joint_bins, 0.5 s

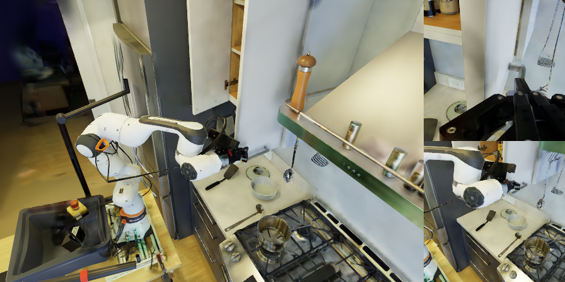R joints -23 -23 -20 -126 75 123 79, 510 -266 600, 92 30 -25, 32 -95 4, 0. Camera -19 -980 1290, 36 72 -59, 89 -45 0

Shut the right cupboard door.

129 128 127 127 129 128 128 0
